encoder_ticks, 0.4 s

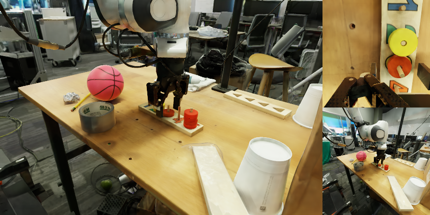R joints -2 18 -1 -126 0 144 89, 557 -29 27, 0 0 -100, 100 -4 0, 62. Camera 148 -384 305, 65 61 -44, 69 -72 2
2025,2255,2038,618,2051,3687,3059,62

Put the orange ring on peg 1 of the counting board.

2022,2256,2042,618,2051,3687,3059,62
